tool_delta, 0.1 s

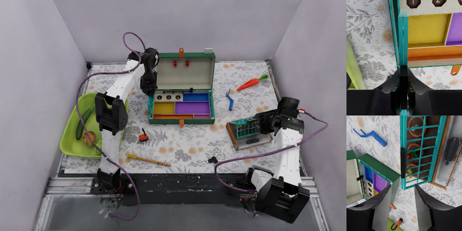R 349 808 448, 7 82 56, 21 54 -82, 34. L -130 823 617, 4 98 22, 100 -3 -6, 8. Camera 972, -2 86 52, 100 3 0

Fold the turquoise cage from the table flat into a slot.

R500500500500500500500 L501491511505499496492
